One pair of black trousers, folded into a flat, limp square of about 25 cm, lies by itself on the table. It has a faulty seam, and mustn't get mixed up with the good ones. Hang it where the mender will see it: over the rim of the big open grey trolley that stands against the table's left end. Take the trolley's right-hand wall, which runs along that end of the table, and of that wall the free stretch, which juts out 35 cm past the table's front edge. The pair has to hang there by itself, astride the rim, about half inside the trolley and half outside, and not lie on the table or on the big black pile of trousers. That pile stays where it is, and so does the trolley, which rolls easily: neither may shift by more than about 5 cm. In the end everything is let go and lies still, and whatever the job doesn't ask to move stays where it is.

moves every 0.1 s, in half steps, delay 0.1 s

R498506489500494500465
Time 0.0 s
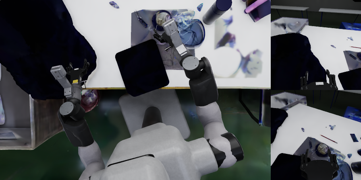C596 R514716305462557573588498548071e573711191 L413720266486560579598497519071e435709140

R494512478500486500465
R493522464498478498476
R492528454498474498493
R490534443498468498500
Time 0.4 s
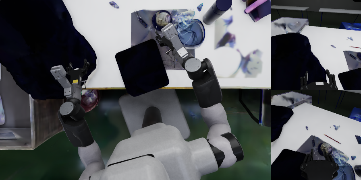C596 R511718299452557567580498560036e581708189 L413720266486560579598497519071e435709140

R490540435499462496500
R490542433499460496500
R493546431497460495500
R495546432497462495500
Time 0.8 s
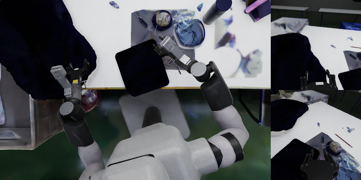C596 R507725286435557550560498580036e594701187 L413720266486560579598497519071e435709140

R497544432497462495500
R497542428497462495500
R499542429497460495500
R502540427497460495500
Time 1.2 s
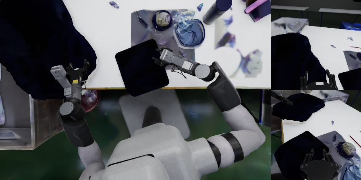C596 R506732272425559530536498593036e604693187 L413720266486560579598497519071e435709140

R506540428497462495500
R506538426496462497500
R508538424498460498500
R510536425499460496500
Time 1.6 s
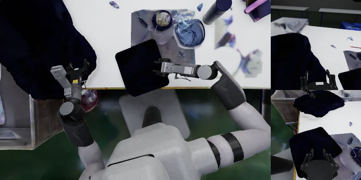C596 R506738257420559508508498600036e610687190 L413720266486560579598497519071e435709140

R513534423497462495500
R512532425498462498500
R512530427498460498500
R510526435498466498500
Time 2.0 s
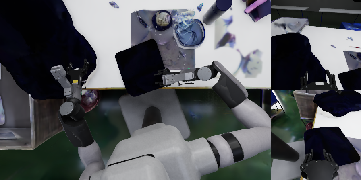C596 R508744241422561484480499598036e612684194 L413720266486560579598497519071e435709140

R508522447498470498500
R507516461498478498500
R504512476500486498500e506488522
R502506488500494500500e507488516
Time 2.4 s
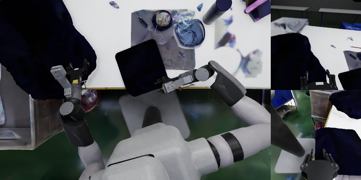C596 R509748232426561472465500593036e613683197 L413720266486560579598497519071e435709140

R503504496
hold
hold
hold
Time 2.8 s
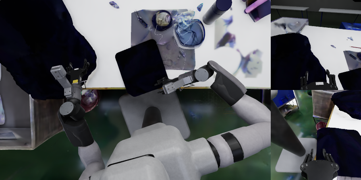C596 R509748232426561471464500593036e613682198 L413720266486560579598497519071e435709140

hold
R494512497
R489526492502502498500
R484538489500504500500
R483544484500506500500
R488540490
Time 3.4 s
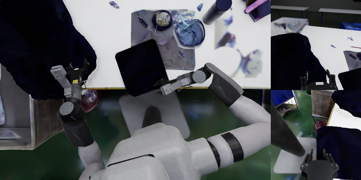C596 R507755230426562474466499594036e611685197 L413720266486560579598497519071e435709140

R493530493
R498522498
R498514502
R502510500500500500464
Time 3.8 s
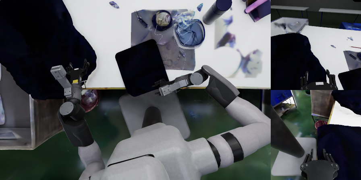C596 R506759229425561474466499594035e610687196 L413720266486560579598497519071e435709140

R504510501498500498464
R505510497498500498477
R503506494498500498491
R503506494498500498491
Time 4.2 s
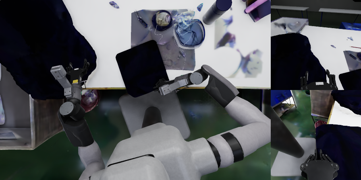C596 R506759230425561474467499594009e609688196 L413720266486560579598497519071e435709140

R503506496498500498491
R503504496
R503504496
R503504496
R503504496
R503504496
R503504496
R503504496
R503504496
R503504496
R503504496
R503504496
R503504496
R503504496
R499490504 L504494501501498494500
R498474512 L510488500500496488500
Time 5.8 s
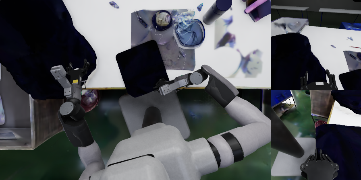C596 R506759230426562474467500594009e609687197 L413720266487560579598496519071e436710141

R491448527 L516476501501494482500
R482428541 L518468503502492476500
R475406556506502501491 L522462504504488470500
R474392562506502501491 L524456504502488468500
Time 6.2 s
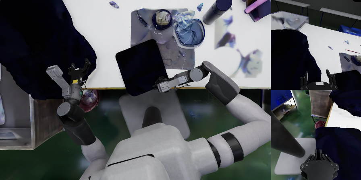C596 R504748235427563473467503595009e610686201 L418715266494562579594478525071e441711146

R474386564506500501491 L522456500502488470500
R474386562506500501491e500480565 L524454501502488468500
R474384564508504500491e501472569 L526454503502488468500e517504540
R478386563509508496492 L524456504502488468500e524504543
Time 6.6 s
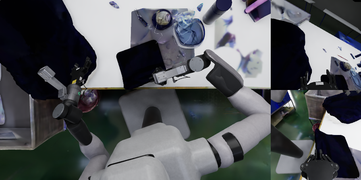C596 R500728247428565476470502595009e609684211 L424708266502562578584457532071e442712152

R477384559507508495492 L525456507504488468500
R476380561507508495492 L525456507504488466500
R476380563509508496492e483462580 L529458508503488464500e486498520
R474380560509508498492e482450584 L527460507503486464500e443492499
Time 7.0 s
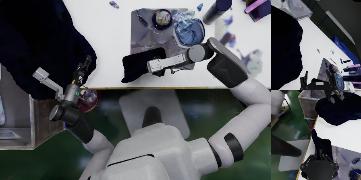C596 R496707257430569481477503597009e605680224 L430699267511559580567436538071e443712158

R481386570509508494492 L529466508500488467500
R480390576507510493492 L531468510500488467500
R476400585507518497492 L534468515502488468500
R475410587506524499492e468452559 L536472515502490468500
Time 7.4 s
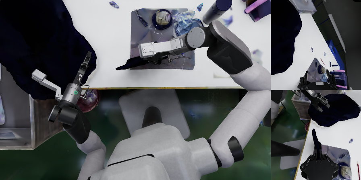C596 R493689272433574490487502599009e600672238 L436693269517555582546422543071e436711160

R477434589506532501492e475458544 L550468526501492472500e481494523
R484448597506536501492 L562464536502494478500e477490536
R486466585504534501492 L569468544503496482500
R483474578504530501492 L570474548501496482500
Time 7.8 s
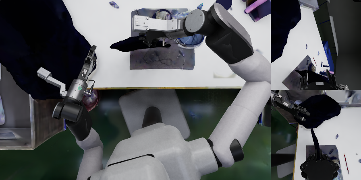C596 R491681291434575508513500599009e595666246 L447687275522551583528415544071e434709165

R484480564502524502492 L574480553502496480500e503490551
R491480559502522500492 L573484555501496482500e491486547
R497482546504516501492 L567490555501496486500
R498482534504512501492 L571486556501496484500
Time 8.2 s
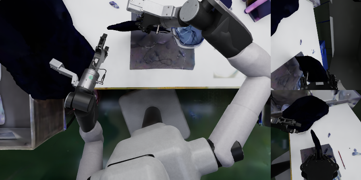C596 R489680302437575519528500596009e593660250 L460684286525547585515412545071e436708175

R495484513e503474505 L566486551501496484500e508486546
R497486506 L561488546501496484500e492482541
R497486504 L542492536500498490500
R496488501 L534494527500498492500
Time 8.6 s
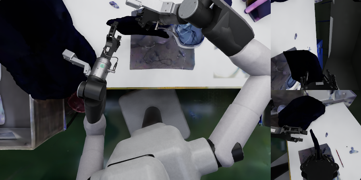C596 R489680304437575520531500595009e593657251 L472682295527544585504411545071e437706182

R496486501e506482499 L518494514e487492514
R496486501e506482499 L509498504e478494506
R501490504
hold
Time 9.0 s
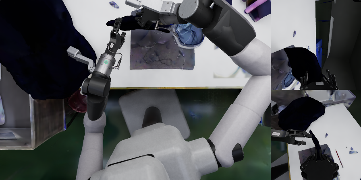C596 R488678304437575521531499595009e594655251 L474682297527544586502411545071e437704185

R497500495
R499498496
R500500500
hold
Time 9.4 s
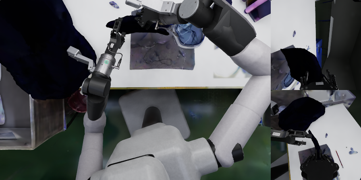C596 R488678304437574521531500595009e594655251 L474682297527544586502411545071e437704185

hold
hold
hold
hold
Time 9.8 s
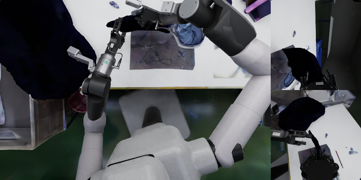C596 R488678304437574521531500595009e594655251 L474682297527544586502411545071e437704185

hold
hold
hold
hold
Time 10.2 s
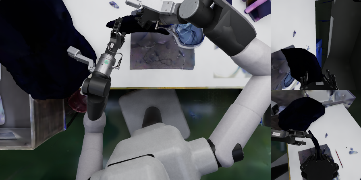C596 R488678304436574521531500595009e594655251 L474682297527544586502411545071e437704185

hold
hold
hold
hold
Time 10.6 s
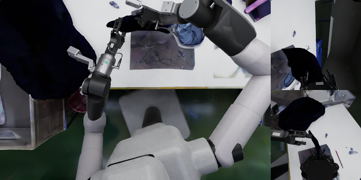C596 R488678304436574521531500595009e594655251 L474682297527544586502411545071e437704185

hold
hold
hold
hold
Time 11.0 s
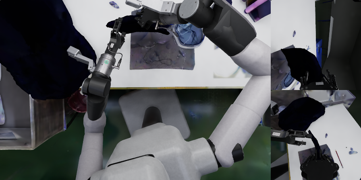C596 R488678304436574521531500595009e594655251 L474682297527544586502411545071e437704185

hold
hold
hold
hold
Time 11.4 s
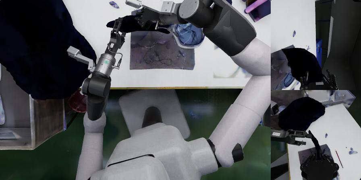C596 R488678304436574521531500595009e594655251 L474682297527544586502411545071e437704185

hold
hold
hold
hold
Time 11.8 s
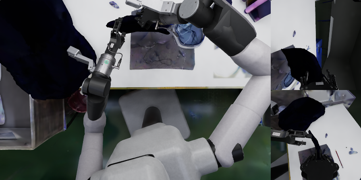C596 R488678304436574521531500595009e594655251 L474682297527544586502411545071e437704185

hold
hold
hold
hold
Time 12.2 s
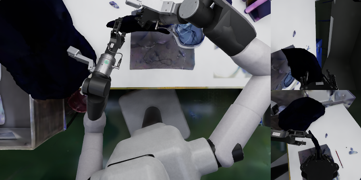C596 R488678304436574521531500595009e594655251 L474682297527544586502411545071e437704185

hold
hold
hold
hold
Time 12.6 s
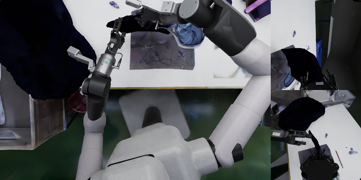C596 R488678304436574521531500595009e594655251 L474682297527544586502411545071e436704186

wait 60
L502504513496500499500
L505508525492500499500
L511512539489498496500e480472543
L511514547487498495500e474462552
L508516554486498497500
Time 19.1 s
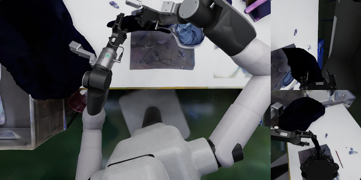C596 R488678304436574521531500595009e594655251 L476685303528549582499414552071e435700192

L510514555485498495500
L513510541487498495500e490464543
L509506530491498496500e477464534
L501502518498500502460
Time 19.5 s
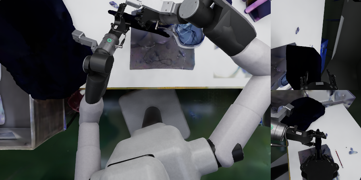C596 R488678304437574521531500595009e594655251 L478687312529556578495420559071e434694200

L499500508500500502460
L500498502502500500460
L502496500500500500460
L502498498500500500470
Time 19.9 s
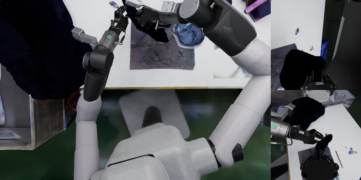C596 R489678305437574522532499595009e594655251 L477688313528557578496420560021e432692201

R497500495 L506496499502502498480
R497500495 L506494501502502498484
R497502495 L504496501500500498484
R497502493 L504496501500500500484
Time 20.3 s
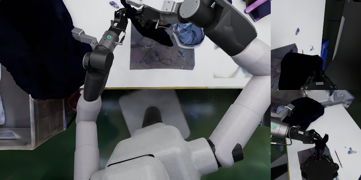C596 R489678305437574522532499595009e594655251 L477688313528556578496420560017e432692201

R497502495 L504496501
R497502495
R497502495
R497502495
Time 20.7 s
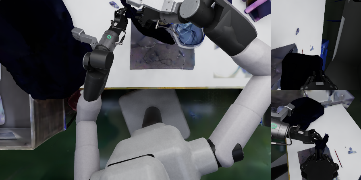C596 R489678305437574522532499595009e594655251 L477687313528556578496420560017e432692201

R497502495
R497502495
R497502495
R497502495
R497502495
R497502495
R497502495
R497502495
R497502495
R497502495 L499500494
R497502495 L496500487
R497502495 L492500478e459494488
L488502475e450492484
R501502504 L490498480
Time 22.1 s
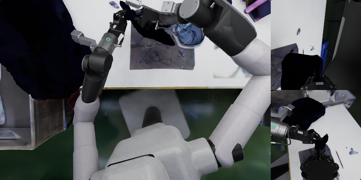C596 R488677303436574520530500595009e594655251 L476688310528557578495420560015e428692200

R503502505 L493496484502502500487
R501502504 L498500489500502500489
R502502502 L499502494500500500490e486496497
L500502498500500500491e488494500
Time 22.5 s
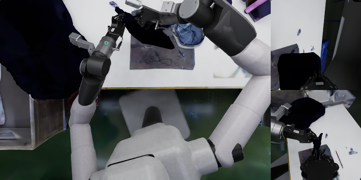C596 R488678304436574521531500595009e594655251 L475688308528556578495420560010e425691198

L500498500500500500491
hold
hold
hold
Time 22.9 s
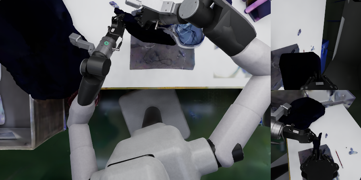C596 R488678304436574521531500595009e594655251 L475687308528556578495420560010e424691198

hold
hold
hold
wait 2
L500500498500500500540
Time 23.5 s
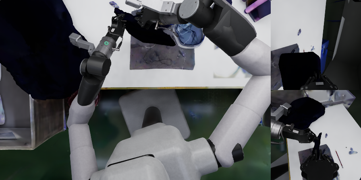C596 R488678304436574521531500595009e594655251 L475687308528556578495420560010e424691199

L500500498500500500540
L497500495500500500540
R500496502 L493502495500500502534
R500496502 L490498488500498502521e481494494
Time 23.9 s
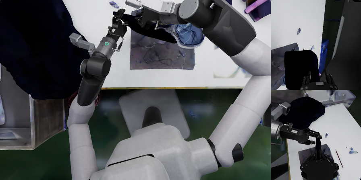C596 R488678304437575521531500595009e594655251 L476686307529555578496419559060e423690198

R500496502 L491498482498498502510e479494492
L490494480
L492492476
L492494480
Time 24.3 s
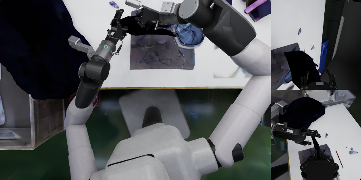C596 R488678304437574521531500595009e594655251 L475684303529556578496420559069e421690198

L491496484
L491504492
L493506497
L494508499
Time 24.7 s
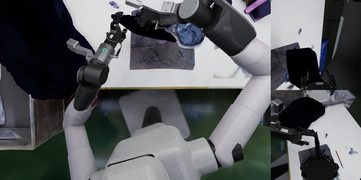C596 R488678304437574521531500595009e594655251 L475682301529556578496419559069e420690197

L494508499
L494508499
L494508499
L496506499
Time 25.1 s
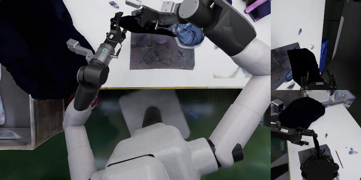C596 R488678304437574521531500595009e594655251 L475683301529556578496420559069e420690197

L496504499
hold
hold
hold
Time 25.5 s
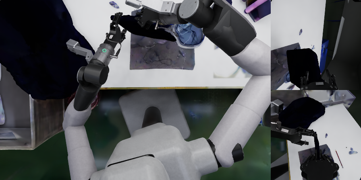C596 R488678304437574521531500595009e594655251 L474683301528556578496420560069e420690197

hold
hold
hold
hold
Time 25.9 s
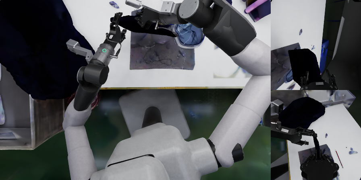C596 R488678304437574521531500595009e594655251 L474683301528556578496420560069e420690197

hold
hold
hold
hold
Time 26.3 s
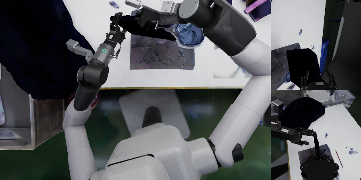C596 R488678304437574521531500595009e594655251 L474683301528556578496420560069e420690197

hold
hold
hold
hold
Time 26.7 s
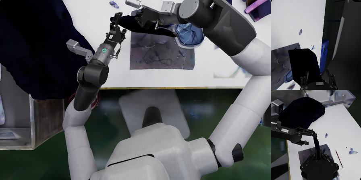C596 R488678304437574521531500595009e594655251 L474683301528556578496420560069e420690197

hold
hold
hold
hold
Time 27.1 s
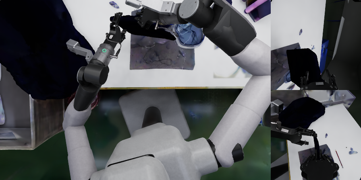C596 R488678304437574521531500595009e594655251 L474683301528556578496420560069e420690197

hold
hold
hold
hold
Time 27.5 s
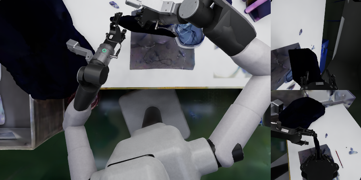C596 R488678304437574521531500595009e594655251 L474683301528556578496420560069e420690197

hold
hold
hold
hold
